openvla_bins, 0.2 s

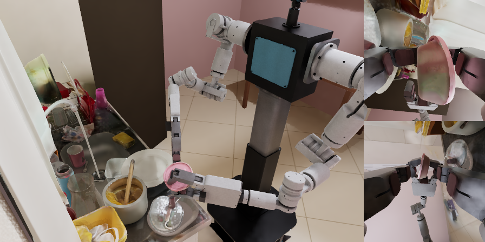R -21 138 1069, 5 75 -65, 1 65 76, 86. L -71 223 1001, -98 -15 15, -2 -64 -76, 4. Base. Camera 945, 0 -83 -56

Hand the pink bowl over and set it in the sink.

125 131 128 130 137 125 215 127 127 128 127 127 128 8 128 128 128
